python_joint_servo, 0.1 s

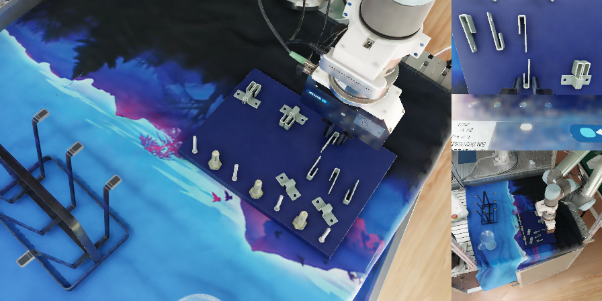R joints 30 -105 131 -117 -89 25, 237 267 32, 0 0 -100, 11 -99 0, 18. Camera 704 390 725, -39 -30 -87, -68 73 5
arm.servo_j([0.522, -1.826, 2.293, -2.033, -1.561, 0.436])
arm.gripper.move(0.018)

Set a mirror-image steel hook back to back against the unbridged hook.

arm.servo_j([0.522, -1.841, 2.272, -1.999, -1.561, 0.436])
arm.gripper.move(0.020)
